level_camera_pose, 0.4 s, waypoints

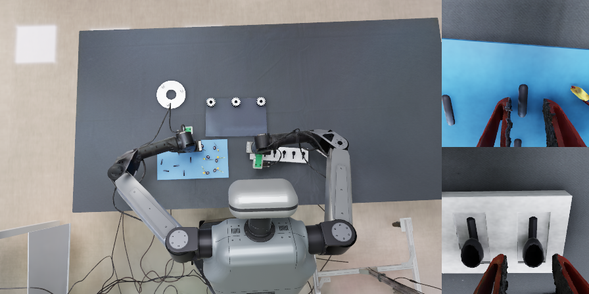R 168 1444 183, 0 100 1, -100 0 8, 29. L -137 1465 185, 0 100 1, 100 0 9, 21. Camera 1482, 0 99 13, 100 0 0
R542861296500600501400500508029 L466866296500600501600500509021

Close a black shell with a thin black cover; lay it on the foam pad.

R542863295500600500400500508028 L466868296500600500600500509021
